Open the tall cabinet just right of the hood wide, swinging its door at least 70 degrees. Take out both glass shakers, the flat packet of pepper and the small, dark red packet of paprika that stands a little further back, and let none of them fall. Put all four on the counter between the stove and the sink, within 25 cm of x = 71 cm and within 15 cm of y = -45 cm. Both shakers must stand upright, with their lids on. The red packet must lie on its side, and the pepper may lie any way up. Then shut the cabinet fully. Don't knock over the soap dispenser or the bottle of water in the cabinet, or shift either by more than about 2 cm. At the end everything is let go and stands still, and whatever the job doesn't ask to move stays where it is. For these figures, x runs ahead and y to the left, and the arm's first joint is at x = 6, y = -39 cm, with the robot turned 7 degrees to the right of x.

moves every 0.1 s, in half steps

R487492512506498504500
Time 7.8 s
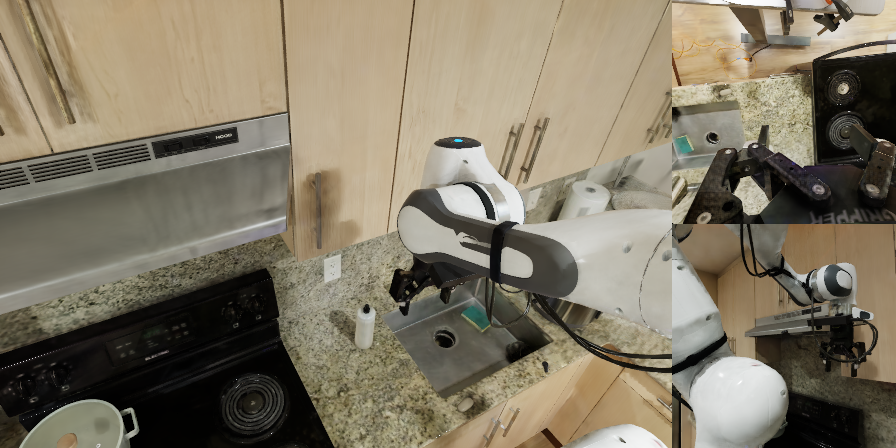C538 R546659387498600494407496464088e591571282

R475486523511496506500
R454474540522490511494
R436464551528488517494
R439464546526488516494
R438460549528486517495
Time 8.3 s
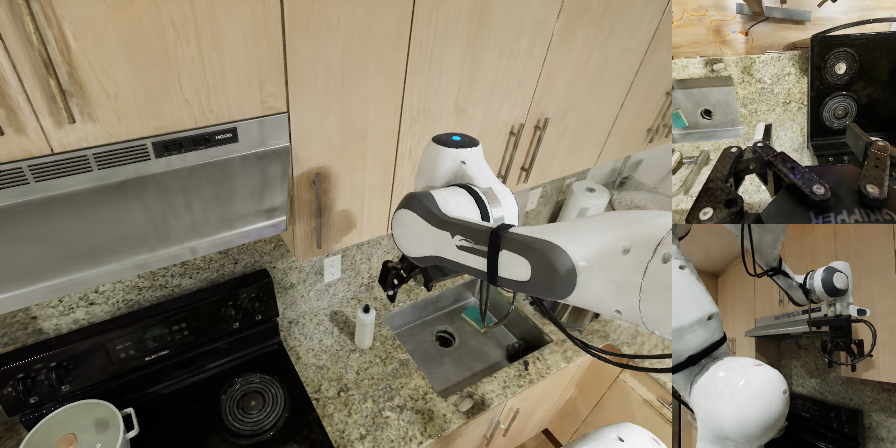C538 R538656394492599507409495459081e592571282

R435456552531484518495
R438458549528486517500
R436458549529484519500
R433458553531484518500
R439462548528486517500
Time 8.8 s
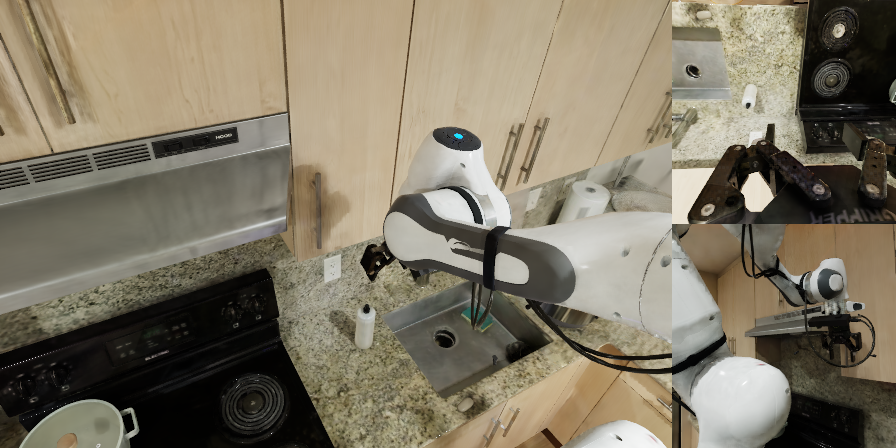C538 R527648404481595524413495451076e593571283

R436464549528484517491
R433466553531484518491
R438470551528484517493
R436470551528484517496
R434468555529484519500
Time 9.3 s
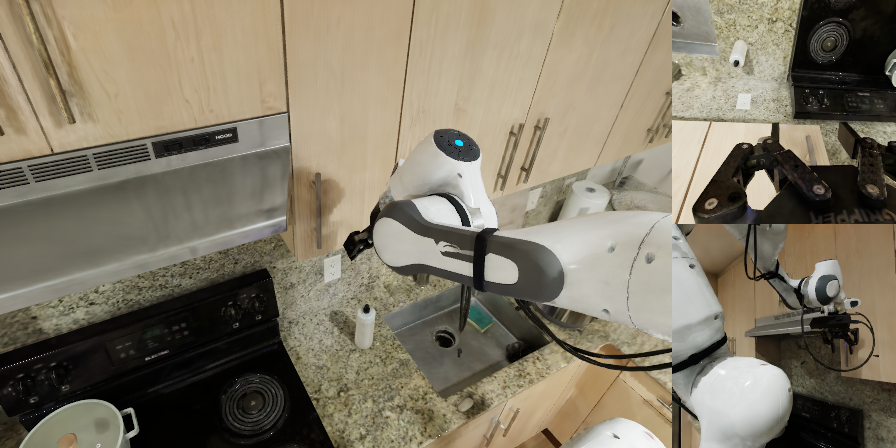C538 R515642413469587539418496444065e592570285

R441470552527486515500
R447474549525486514500
R453476545522488513500
R458476540520488512500
R463478536517490510500
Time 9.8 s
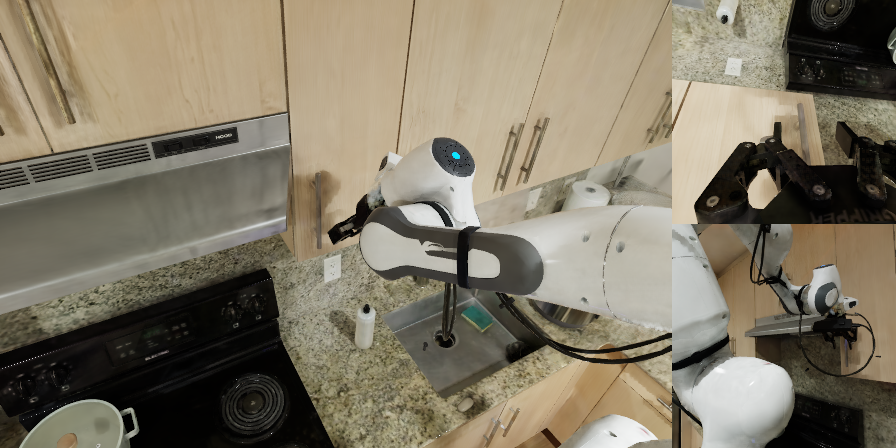C538 R506637420459577549422498438063e591569290

R470480532514492509500
R477484524511494506500
R481486523509494505494
R481486523508494503494
R481484523509494505495
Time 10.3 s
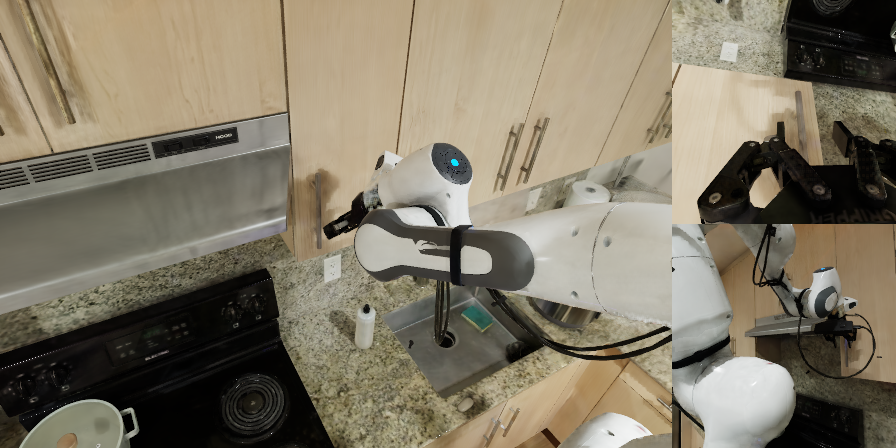C538 R503636423456573552423499436057e591569293

R479482523509494505500
R478482526509494505500
R481484523508496503500
R485486521506496504500
R490488517
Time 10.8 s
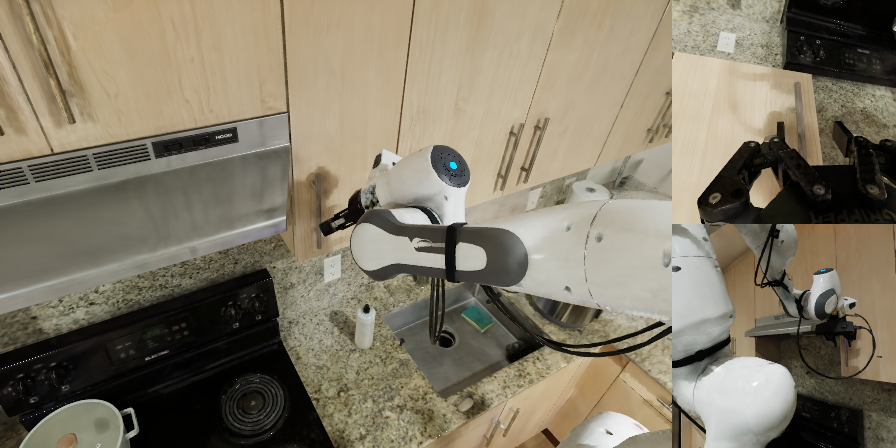C538 R501635425454571554424500435057e590568295

R491488514
R493488514
R493488514
R494492511
R495496509
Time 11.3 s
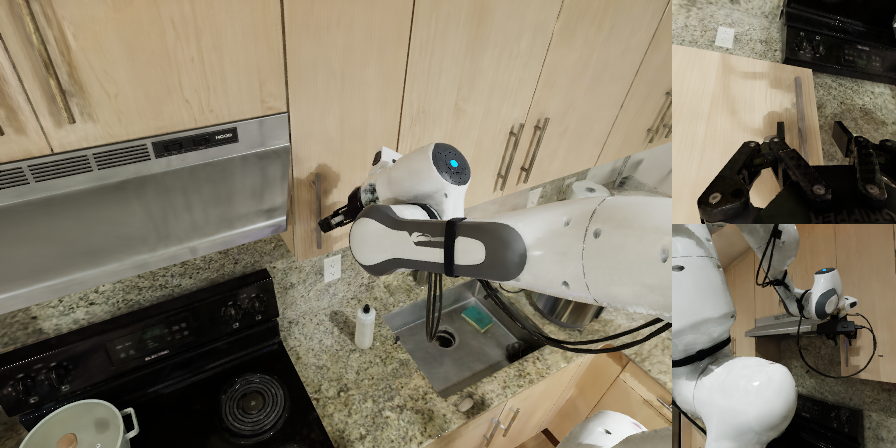C538 R500634426452569554425500434057e590568296

R498498505
hold
hold
hold
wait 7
R489508511500500500495
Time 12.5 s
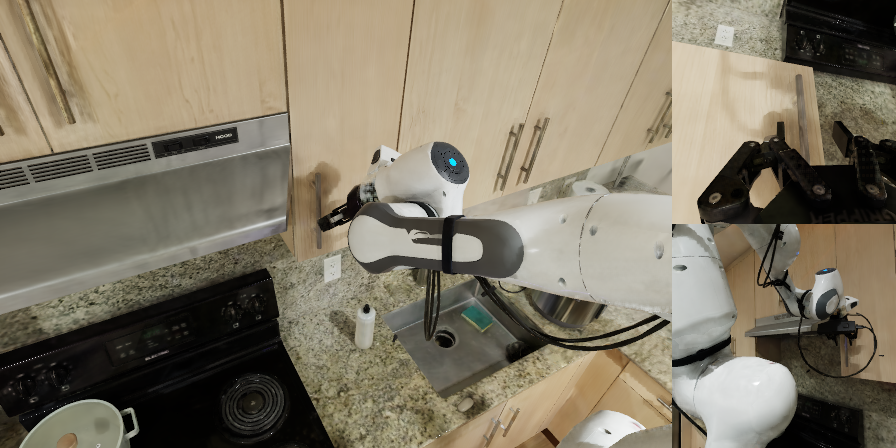C538 R500634427452569554425500434056e589568297

R477514524500500500495
R462524541500500500490
R451532556499500498495
R450530559499500498492
R454524557
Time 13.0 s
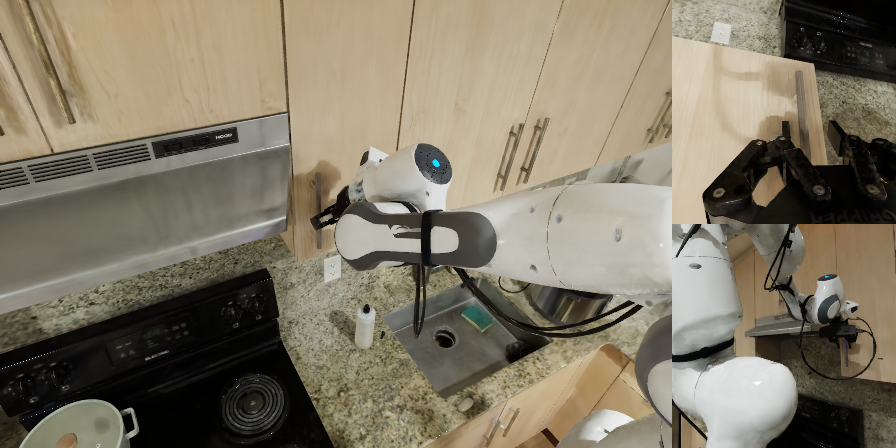C538 R495637431452569554425500434046e585568303

R466514544
R478506530
R488500520502500499460
R494498511502500499460
R497498508502500499460
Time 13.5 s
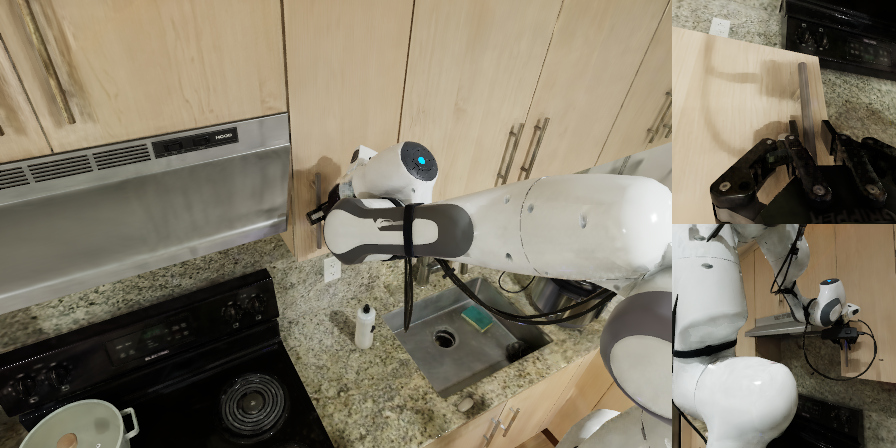C538 R491638436453570554425500434026e581568308

R496500506500500500469
R498502505500500500478
R494502502500500500487
R494502502500500500487
R494502502500500500487
R494502502
R494502502
R494502502
R494502502
R507502486500494500490
R522502470500490500490
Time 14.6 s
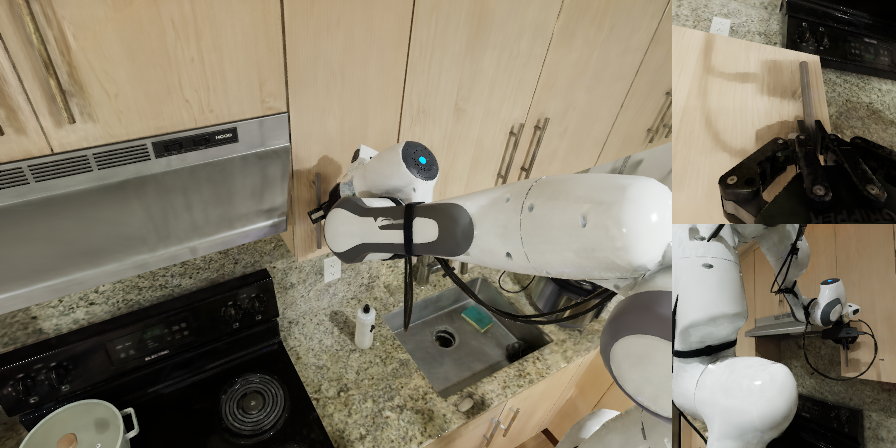C538 R492638436452569554425500434013e581568308

R542502449500484500490
R564502429499478498490
R577502418499478498490
R594502413497476499490
R607502412496476500490
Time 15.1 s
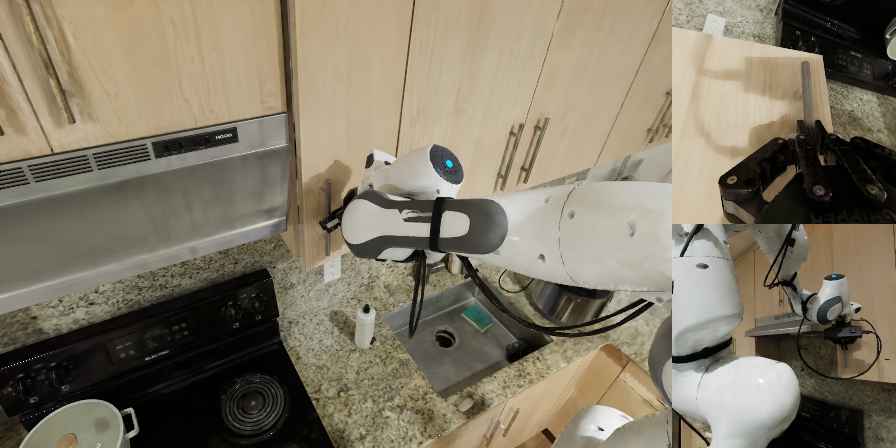C538 R498638429446569548435502424013e590568303

R615502415496478501490
R623502425497478503490
R627502434497480503490
R628502444497480503490
R630502459499480503490
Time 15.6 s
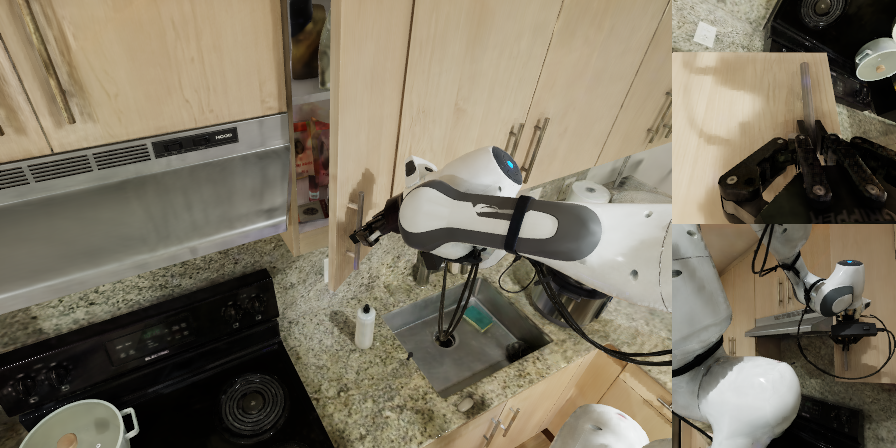C538 R514638418439570537448500415014e606572293

R632502469501480502490
R631502478501482502490
R632502490502482499490
R633502499504482499490
R632502507503484497490
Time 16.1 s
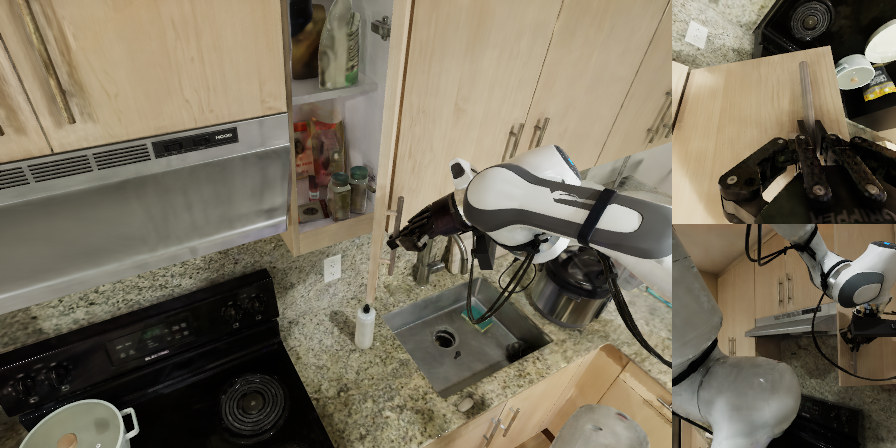C538 R530638414433568528460499408013e618577287

R629502520502482495490
R625502527502482495490
R619504534500482494490
R607504541500484494490
R591504543499484492490
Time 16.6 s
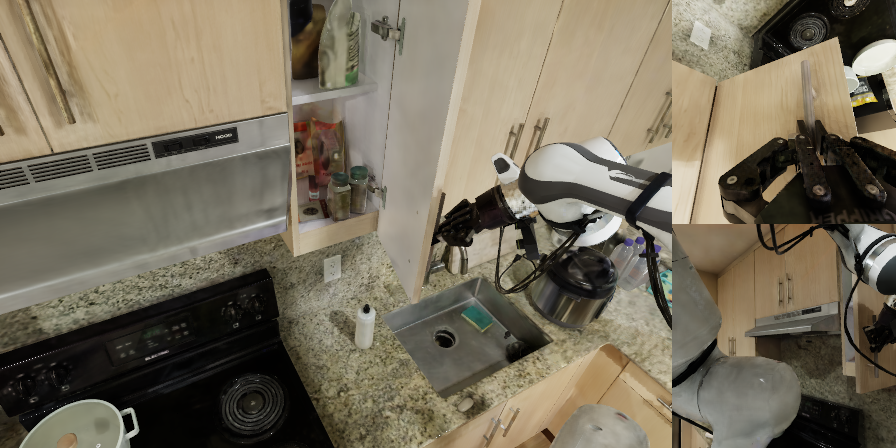C538 R552638418428567520474500404013e623579288

R572504540499486492490
R557504535497488493490
R547504531497490493490
R534504525497494493490
R530504522499494492490
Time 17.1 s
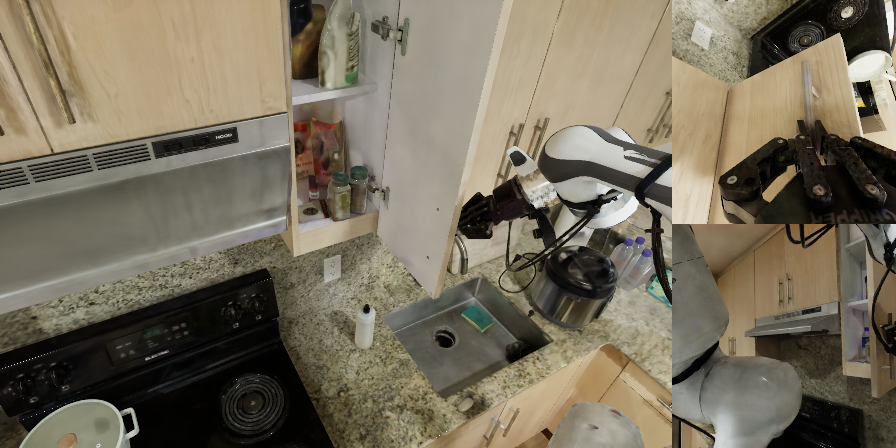C538 R561638422427567514481500402013e623578294

R526504522499496492490
R525504520499496492490
R526504522497496493490
R526504522497496493490
R526504522497496493490
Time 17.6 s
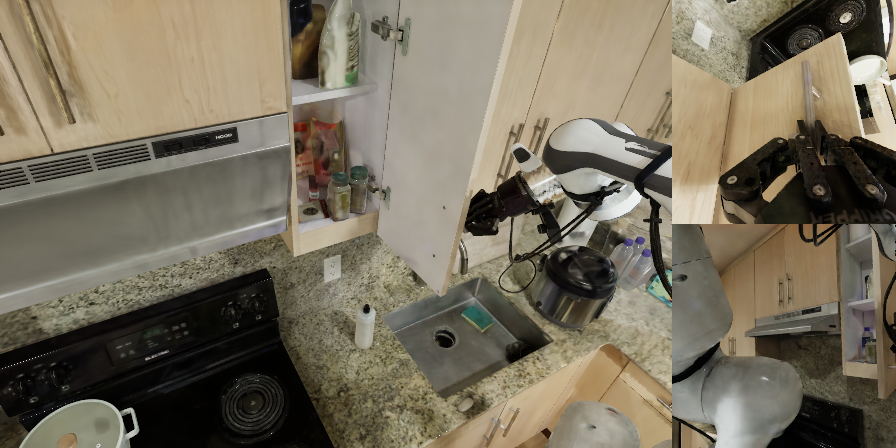C538 R564638424427567512485501401013e622578298

R520504518497498493490
R514502514498500494514
R510502509498500494509
R507502506498502494509
R503504503
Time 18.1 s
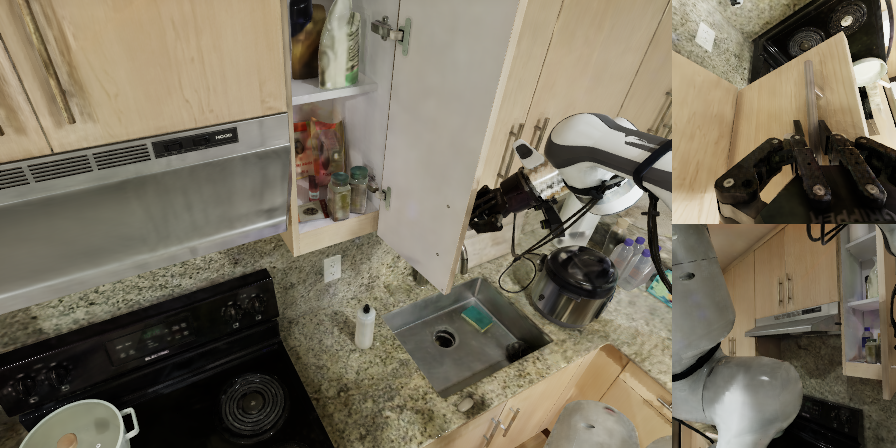C538 R566637426428568512485501401022e622577300

R504506499
R503506497
R503504497
R501502497
hold
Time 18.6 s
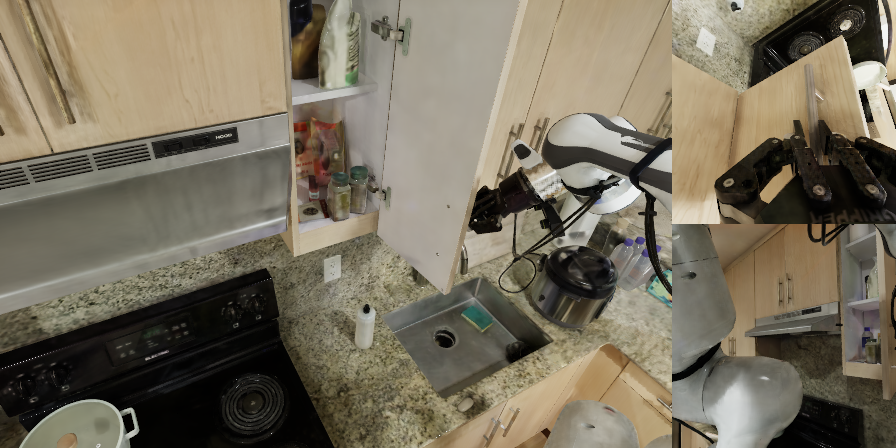C538 R566638427429569511485501401022e621577300

hold
hold
hold
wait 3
R523496493
R546494490
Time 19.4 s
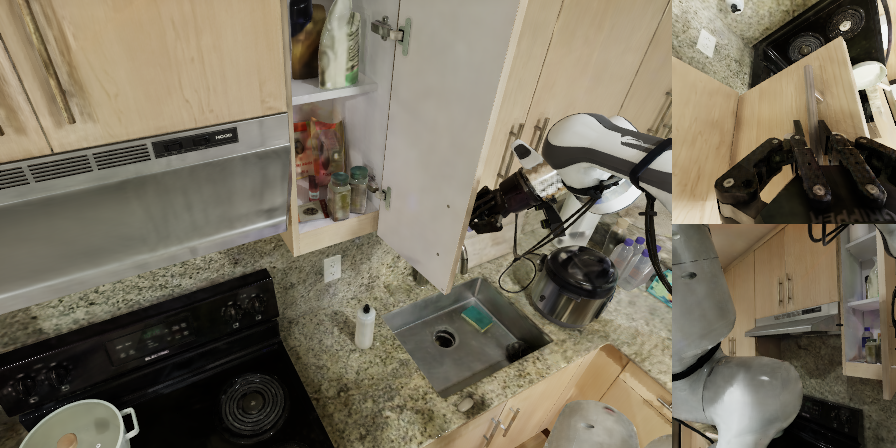C538 R567639427429570511484500401022e621577299

R563488468497508493500
R571480446496518484500
R553478444496518484500
R539478426494524481500
R530482415492530475500
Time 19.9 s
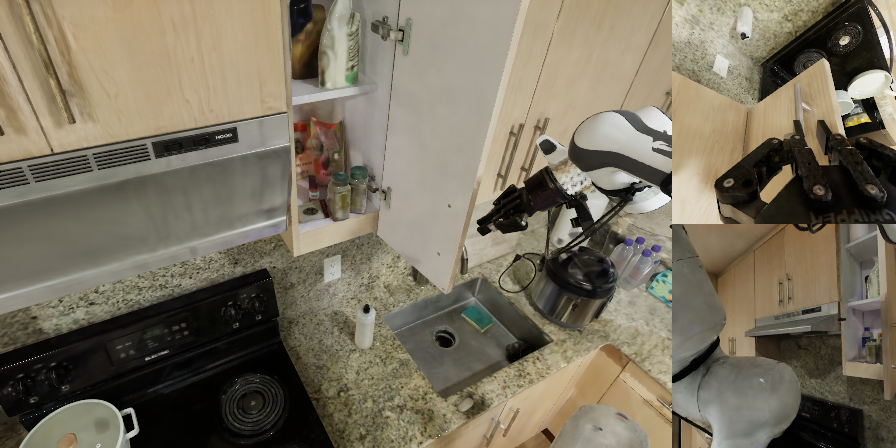C538 R579634421438576517473500404022e621578290

R518494426494524479500
R499494423495530483500
R483496419494538485500
R458496418493548488500
R441496418496552489500
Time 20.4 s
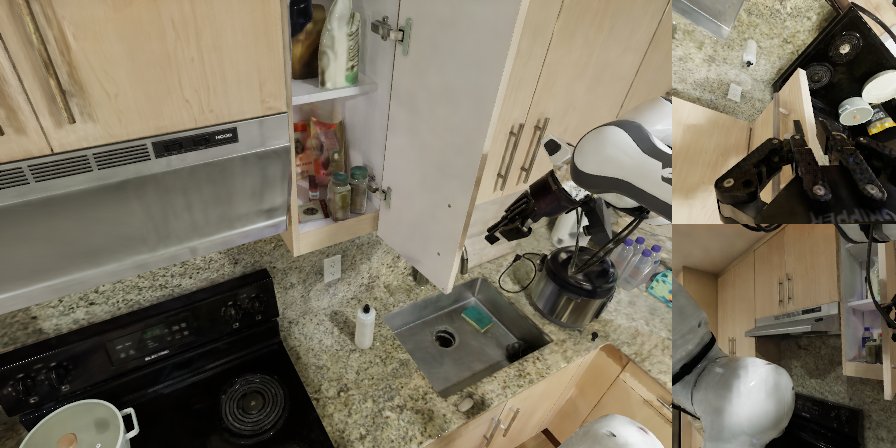C538 R577630408451584524453498412022e616581273

R452504439501542493500
R449508443501542493500
R447508444502546495500
R460512454500538496500
R448510467502538495500
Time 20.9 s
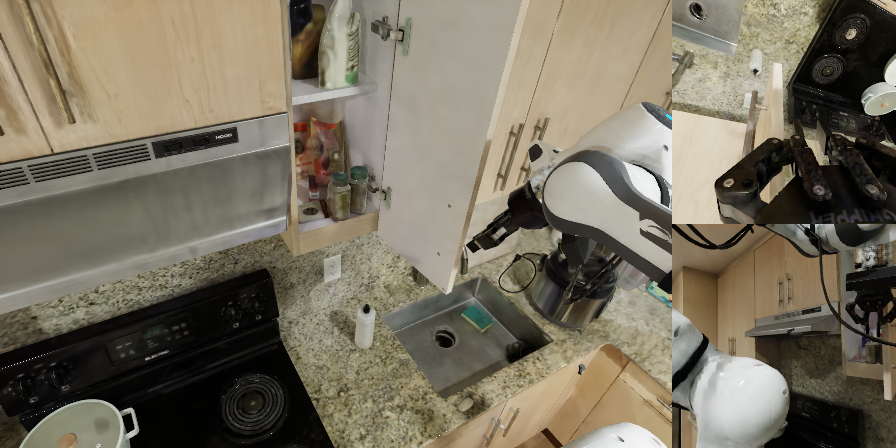C538 R566626399461585534433498426022e609586259

R438508480503540497500
R435508487504540499500
R425508502504538500511
R422508514505536502511
R418508522506536504509
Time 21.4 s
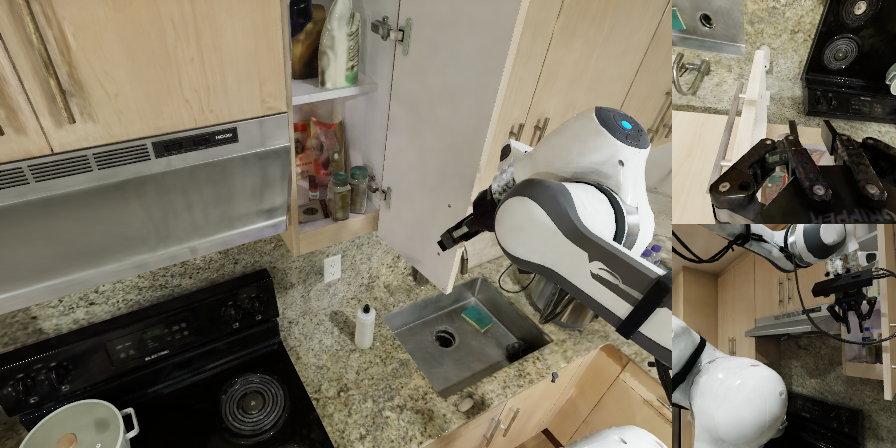C538 R554623397469584544419501441032e604588254

R436514523503528503500
R438516538503528503508
R438514551501530504508
R431510560503532503507
R442510555501526502500
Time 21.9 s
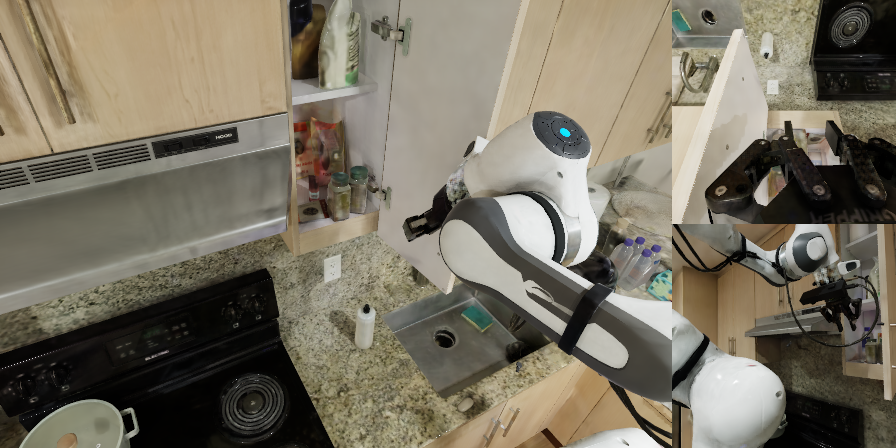C538 R540621401475581553410501455041e598585255

R448508568501524502507
R451506582499524503507
R449504594501526502506
R458510584499522503500
R461512591500522500507
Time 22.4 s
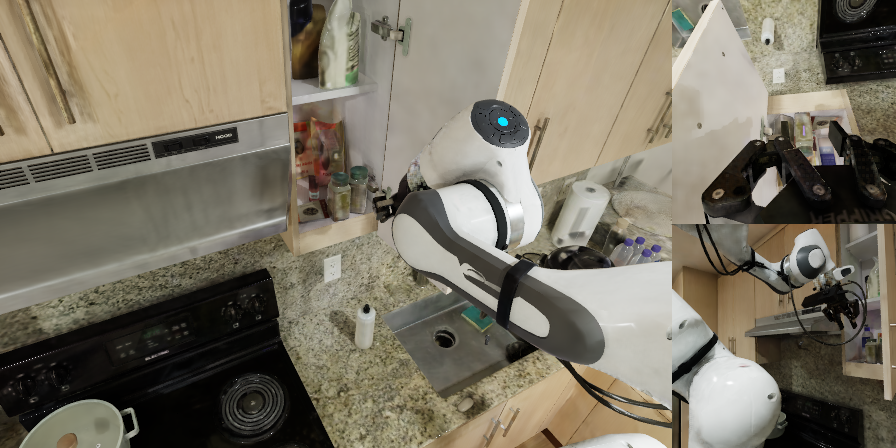C538 R530618410481579558405500468048e588578263

R466510598500522500507
R465508607501524497506
R473510595499520498500
R473512595499518498507
R474512592499518498507
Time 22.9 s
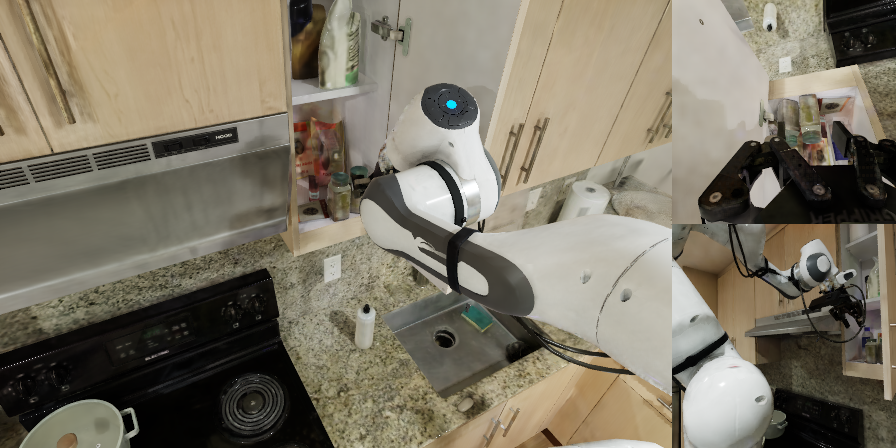C538 R522616424487577562402500480059e578573276

R477512587500516500507
R476514581500514500500
R481516572500512500500
R490518556497510499500
R493518548497508499500
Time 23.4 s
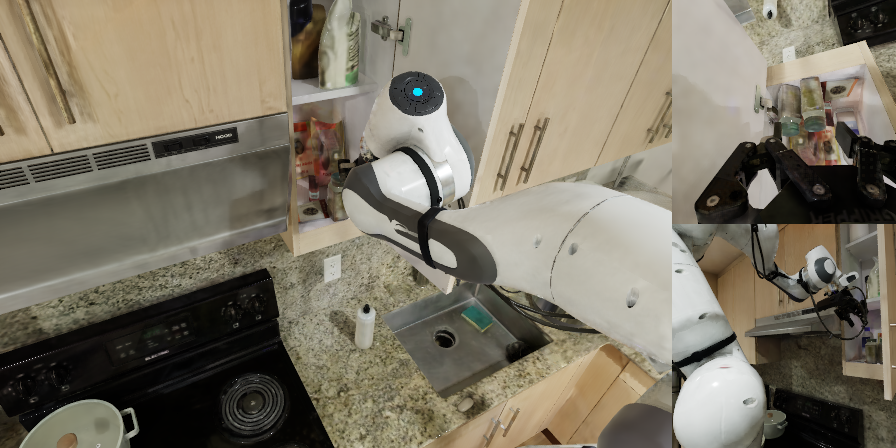C538 R518614434491576564401500487062e574570285

R496518543497508499500
R498520538497506499500
R498522538497506499500
R497522536497506499500
R498522538497506499500
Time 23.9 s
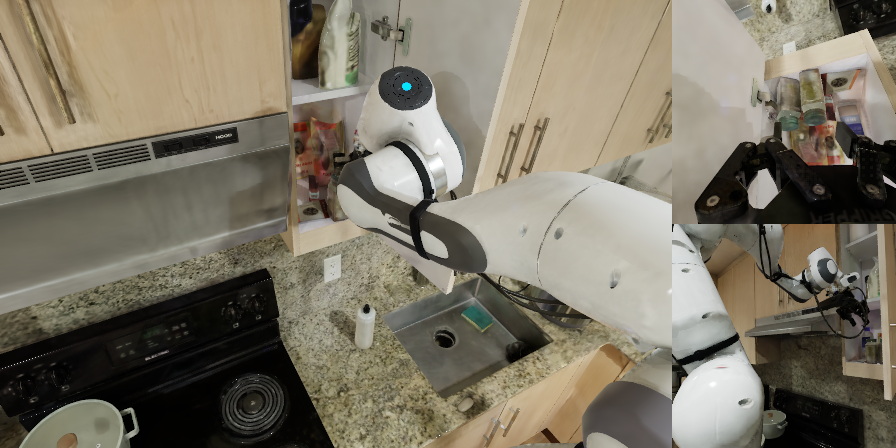C538 R516613438493576565401499490062e572570289

R499524535497506497500
R501524530497504497500
R503526525495504498500
R506526521
R507526519
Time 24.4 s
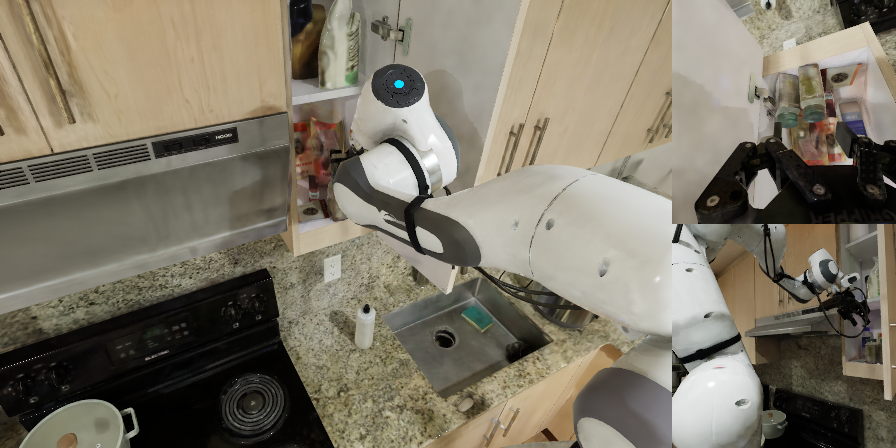C538 R515613440494575566400499491062e572569292

R509526516
R508526514
R507524512
R506516509
R503508503
